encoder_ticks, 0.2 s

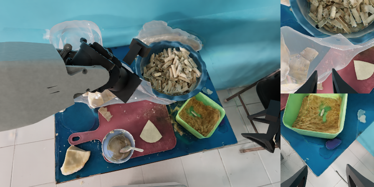R joints -46 -82 94 117 -50 -16 7, 383 -276 94, 34 49 -81, 83 -57 1, 57. L joints 63 50 -94 -112 94 44 -32, 505 77 154, 31 -28 -91, -67 -74 0, 22. Camera 287 66 581, 40 -4 -91, -4 -100 3
1527,1120,3113,3375,1474,1866,2124,57,2769,2614,978,779,3115,2547,1686,22

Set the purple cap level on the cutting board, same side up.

1527,1133,3117,3338,1510,1927,2178,58,2757,2656,980,745,3134,2534,1655,22
